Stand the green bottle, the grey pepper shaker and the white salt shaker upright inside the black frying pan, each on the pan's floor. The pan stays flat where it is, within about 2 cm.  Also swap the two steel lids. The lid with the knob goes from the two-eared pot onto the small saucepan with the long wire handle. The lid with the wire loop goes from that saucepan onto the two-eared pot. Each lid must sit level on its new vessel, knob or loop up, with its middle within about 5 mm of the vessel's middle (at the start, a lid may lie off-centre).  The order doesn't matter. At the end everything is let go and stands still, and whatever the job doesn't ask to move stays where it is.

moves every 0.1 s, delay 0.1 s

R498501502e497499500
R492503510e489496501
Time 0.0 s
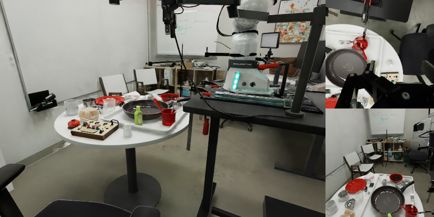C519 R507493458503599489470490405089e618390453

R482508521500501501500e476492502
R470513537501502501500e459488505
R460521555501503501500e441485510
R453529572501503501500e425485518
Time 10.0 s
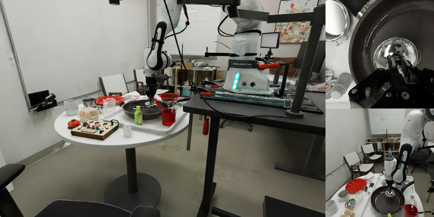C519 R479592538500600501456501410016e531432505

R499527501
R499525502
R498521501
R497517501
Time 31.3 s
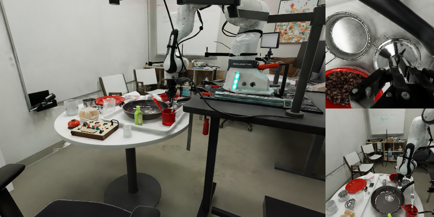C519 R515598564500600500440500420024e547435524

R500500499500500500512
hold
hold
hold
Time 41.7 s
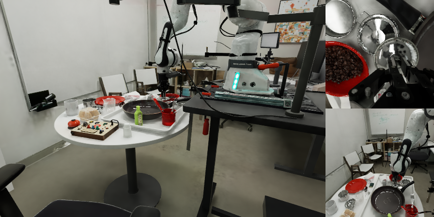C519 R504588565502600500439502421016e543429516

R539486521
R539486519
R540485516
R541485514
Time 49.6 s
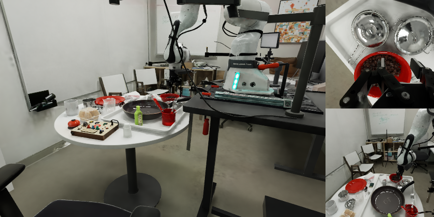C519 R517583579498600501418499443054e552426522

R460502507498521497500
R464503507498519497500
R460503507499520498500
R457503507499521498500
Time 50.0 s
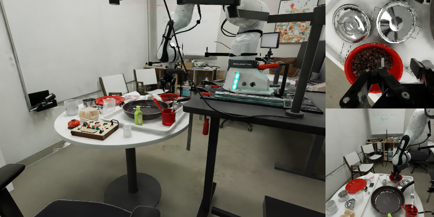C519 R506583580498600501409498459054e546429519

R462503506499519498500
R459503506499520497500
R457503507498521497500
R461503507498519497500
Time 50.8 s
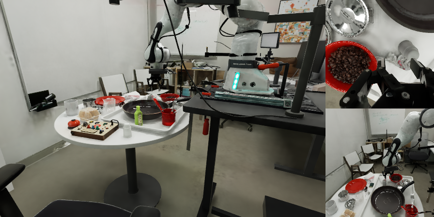C519 R483583583498600501400498492054e535438514

R475506504499513497500
R480507503499511497500
R484507503499510498500
R486506502499509498500
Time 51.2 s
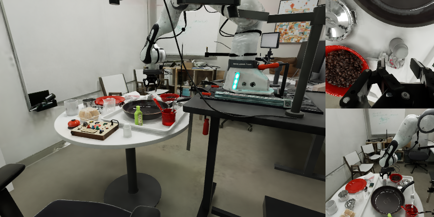C519 R477585584498600501400498502054e532443513

R488505502499508498500
R488505501499507497500
R488504500499507497500
R489503499499506497500
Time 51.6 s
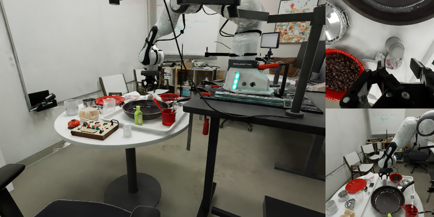C519 R475587585498600501400498508054e531446513

R491502499499505497500
R494500499499504497500
R496499499499503498500
R497499499499503498500
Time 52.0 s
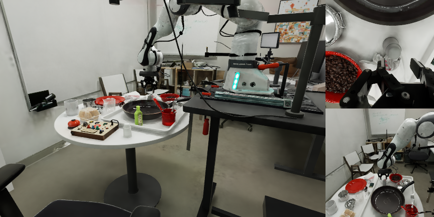C519 R473588585498600501400498510054e530448513

R497498498499503498500
R497499498499502498500
R497499498
hold
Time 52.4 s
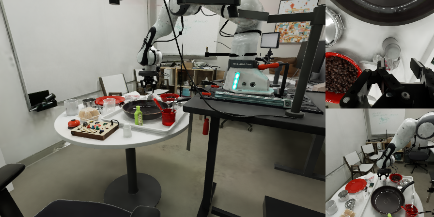C519 R473587584500600500401500512054e529448512

hold
R502501501
R502500501
hold
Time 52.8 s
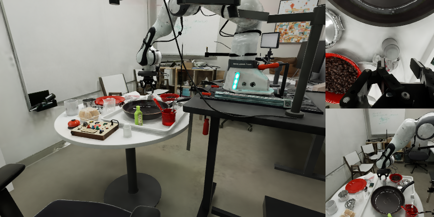C519 R473588584500600500401500512054e529449512

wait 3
R500502498
R501504496
R502506494
R503508492
R503508491
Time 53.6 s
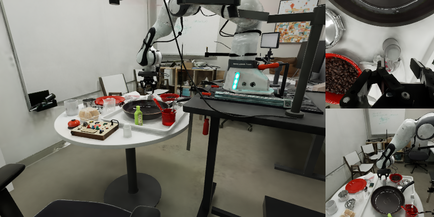C519 R473589584501600500401501512054e529449512

R502506492
R501507494
R501508495
R500510496
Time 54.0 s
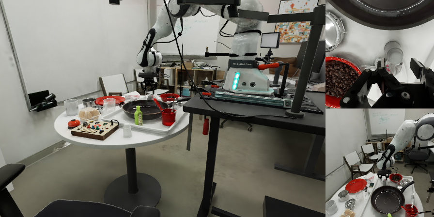C519 R474590582501600499401502512054e529450512

R500511496
R499512497
R498509498
R497509500
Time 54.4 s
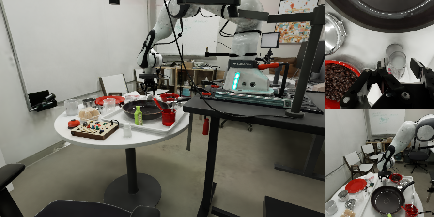C519 R475593581502600498401502512054e528451512

R496509501
R496511501
R495512502
R495513502502500502500
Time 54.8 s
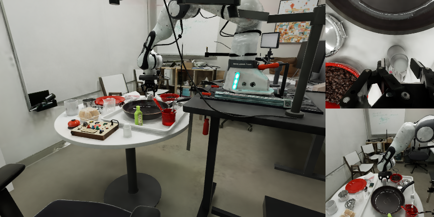C519 R475595581502600498401503512054e528452512

R495511503502500502500
R494508503502500503500
R494505503502500503500
R495503503502500503500
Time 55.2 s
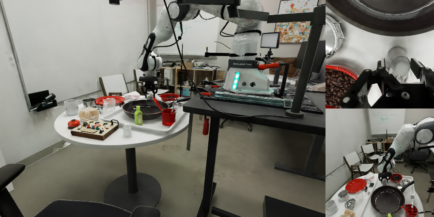C519 R475597581502600498401503512054e528454512

R495502503502500503500
R495502503502500502500
R497502501
R498502501
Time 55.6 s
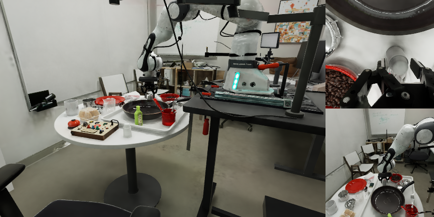C519 R474597581501600499401501512054e528455513

hold
hold
hold
hold
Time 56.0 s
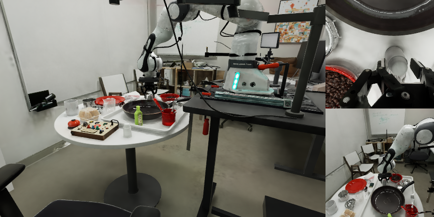C519 R474598581500600500401500512054e528455513

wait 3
R501500499500500500460
R501500499500500500460
R501500499500500500460
R501500500500500500460
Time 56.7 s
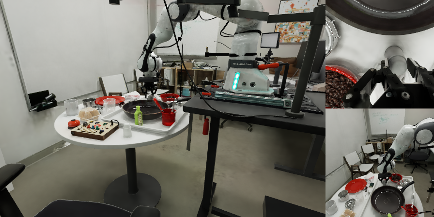C519 R474598581500600500401500512037e528455513

R501500500500500500463
R501500500500500500463
R501500500500500500463
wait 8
R501494499
R501488499
R501477499
R501466499
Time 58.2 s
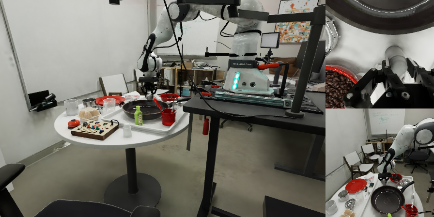C519 R474597582500600500401500513037e528453513

R502449498
R503437496
R504442480
R506451464498499497490
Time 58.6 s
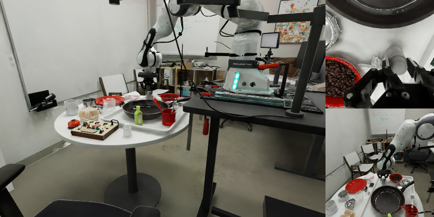C519 R471585584497600502401497513037e529446511

R507463453498499496490
R506476445498500496490
R506484444499500497490
R505489446
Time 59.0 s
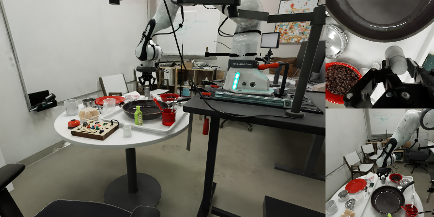C519 R470579570499600499401499511037e529436506

R506491460
R505493461
R503495460
R501497455
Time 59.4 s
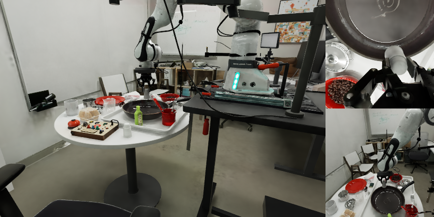C519 R470580558500600500401500510037e527432500

R501496463
R501507469
R501514476
R501518481
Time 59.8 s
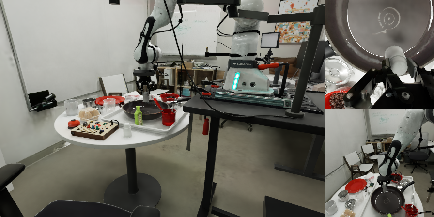C519 R470583547500600500400500509037e526432496

R501522489500503500490
R500523495500503500490
R498521500
R496518502
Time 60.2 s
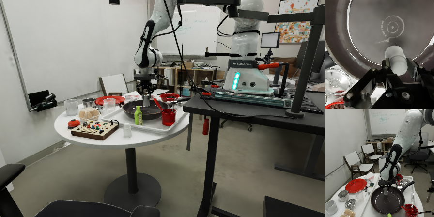C519 R471589544501600500400501510037e524434496

R493515503
R493511504
R493510504
R493510504
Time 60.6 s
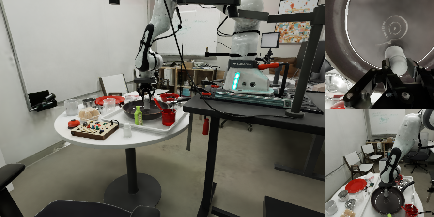C519 R472593544501600500400501510037e523438497

R493510503
R494511503
R494508503
R494506504
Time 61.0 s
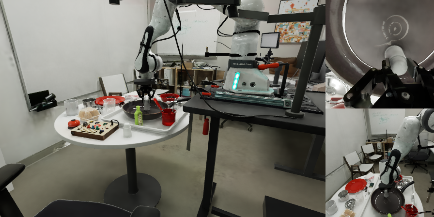C519 R471595544501600500400501510037e523440497

R494503504
R494501504
R494501503
R495501503
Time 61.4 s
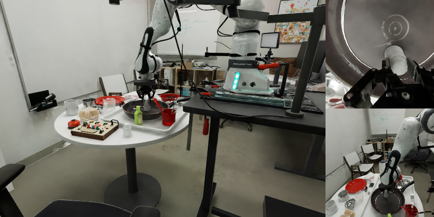C519 R471596544501600500401501510037e522441497

R496501502
R497501502
hold
hold
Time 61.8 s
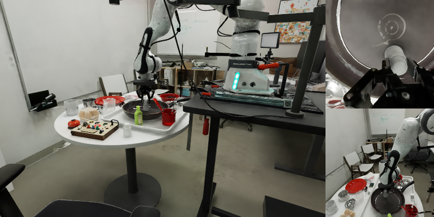C519 R470596545500600500401500513037e522441497

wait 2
R502499499
R502499499
R502499499
R502499499
R502499499
R502499499
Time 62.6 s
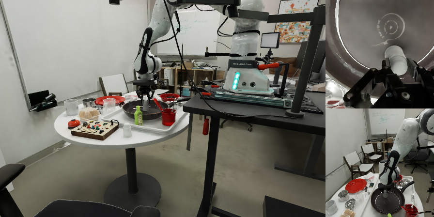C519 R469596545500600500401500512037e522442497

R502499499
R502499499
hold
hold
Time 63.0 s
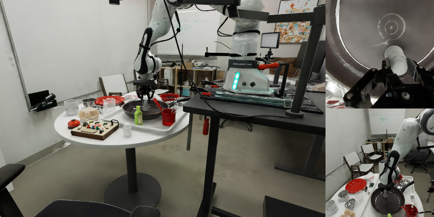C519 R470596545500600500401500512037e522442497

hold
hold
R500499500500500500514
R500499500500500500512
R500499500500500500512
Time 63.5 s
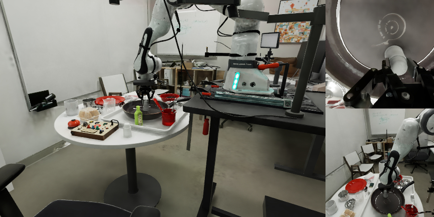C519 R470596545500600500401500512043e522441497

R500499500500500500506
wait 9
R500492499
R500485499
R501470499
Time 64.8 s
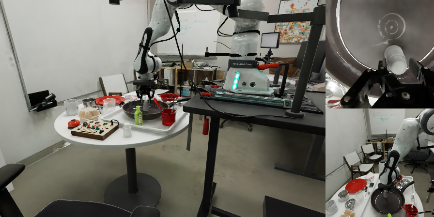C519 R469595545500600500401500512050e522440497

R502458499
R501445490
R501436481
R500447467
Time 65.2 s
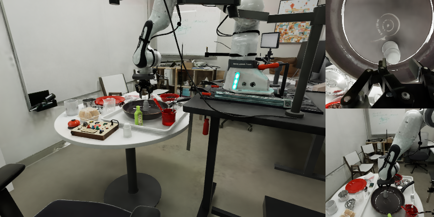C519 R468583545500600500401500511050e525432493

R500462456
R500477450
R503490464
R501496466
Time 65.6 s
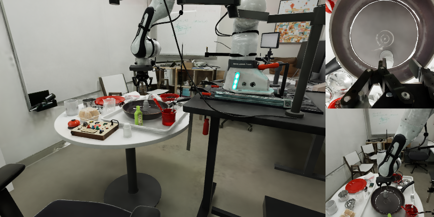C519 R466572531500600498400500510050e527422486

R499498467502502500500
R495499463502503500500
R495499472503502501500
R493498470503502502500
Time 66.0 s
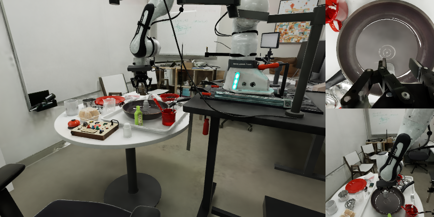C519 R466572519502600497401502510050e527419480

R492498468503502502500
R491498463503503502500
R491498472503503502500
R491499470503503503500
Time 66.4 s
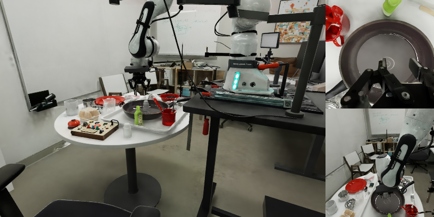C519 R464572508503600497401503510050e527418474

R490499469503503503500
R490499464503503503500
R491499472503502503500
R490499469502502503500
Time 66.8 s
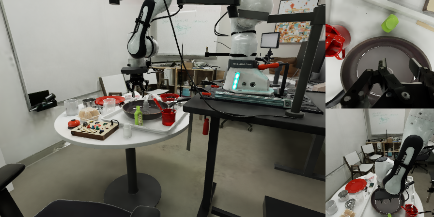C519 R462572497503600498401503510050e527418469

R490499467502503503500
R488498462502503503500
R489498471502503503500
R489499468502502503500
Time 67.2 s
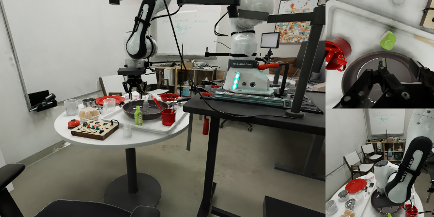C519 R461572486503600498401503510050e526418463

R489499466502503503500
R488499462502503503500
R489499471502503503500
R488500469502502503500
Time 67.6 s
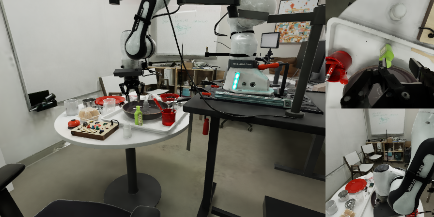C519 R459572474503600498401503510050e527417457

R487502467502503503500
R485503462502503503500
R486503471502503503500
R485513472502502503500
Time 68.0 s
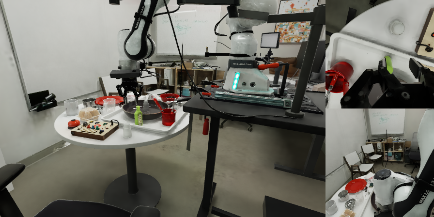C519 R458572463503600499401503510050e527418452

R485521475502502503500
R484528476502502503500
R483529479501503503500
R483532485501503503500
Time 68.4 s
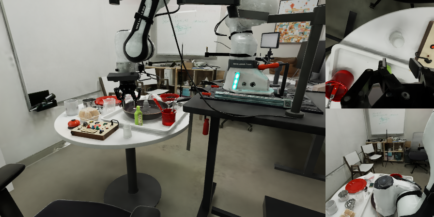C519 R458575455504600499401504510050e526420448

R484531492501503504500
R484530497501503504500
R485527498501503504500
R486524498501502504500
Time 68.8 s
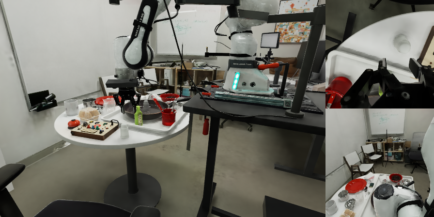C519 R457581454504600500401504510050e524425446

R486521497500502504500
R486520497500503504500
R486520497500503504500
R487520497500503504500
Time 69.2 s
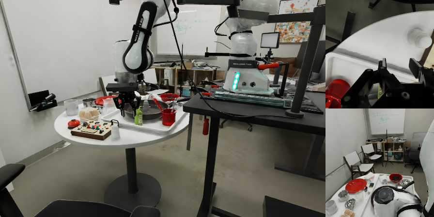C519 R457584453503600500401503510050e522427446

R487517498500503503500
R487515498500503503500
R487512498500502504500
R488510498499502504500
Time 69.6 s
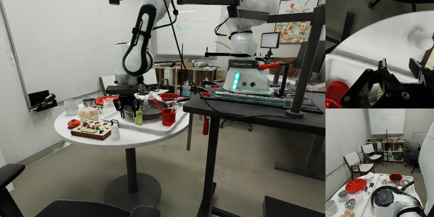C519 R456586453503600501401503510050e521429445

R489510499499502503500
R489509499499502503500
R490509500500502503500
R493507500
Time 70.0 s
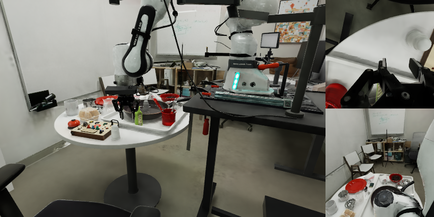C519 R454587453501600500401501511050e521430446

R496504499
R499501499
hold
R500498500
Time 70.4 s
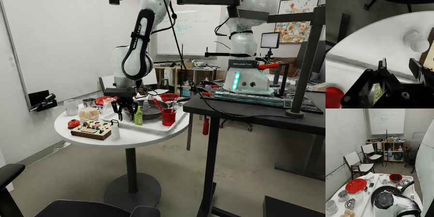C519 R453589452500600500401500512050e520432446

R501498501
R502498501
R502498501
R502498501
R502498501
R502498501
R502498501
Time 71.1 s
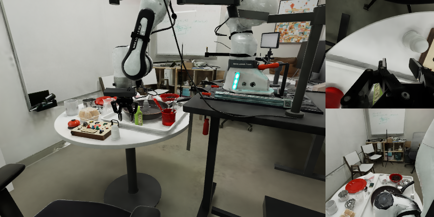C519 R453589452500600500401500512050e520432446

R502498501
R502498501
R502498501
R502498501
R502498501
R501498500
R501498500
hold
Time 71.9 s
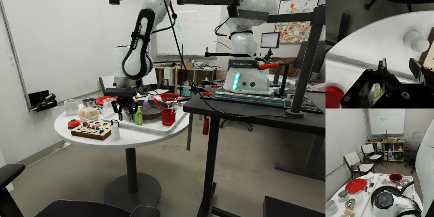C519 R453589453500600500401500512050e520432446

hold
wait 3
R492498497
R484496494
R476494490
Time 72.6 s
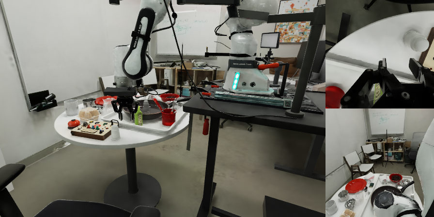C519 R453588453499600500401499512050e520431446

R473494488
R474496488
R477500489
R483504493
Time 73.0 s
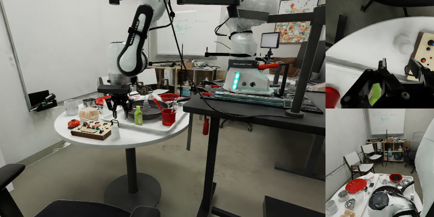C519 R446584449498600500401498512050e520432445

R486509495
R488514496
R488516496
R488517495
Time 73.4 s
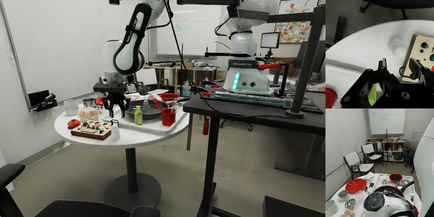C519 R443584448499600500401499512050e520433445

R487517495
R487516495
R489515496
R492513497
